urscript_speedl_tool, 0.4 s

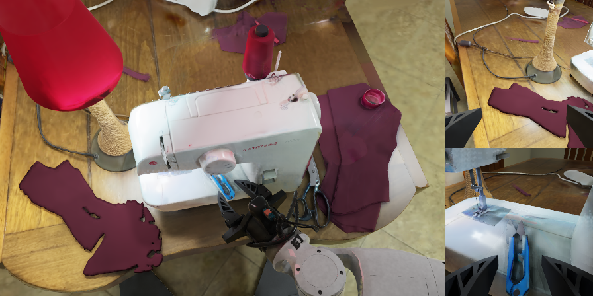R 18 687 221, -57 36 74, 79 0 61, 41. L -430 523 78, 19 57 80, 97 -1 -22, 90. Camera 796, 0 91 42, 100 0 0

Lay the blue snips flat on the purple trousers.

speedl(in_tool([-0.004, -0.001, 0.025, -0.01, 0.00, 0.00]), a=5) # right
rq_move(142) # right
speedl(in_tool([0.000, 0.000, 0.000, 0.00, 0.00, 0.00]), a=5) # left
rq_move(0) # left
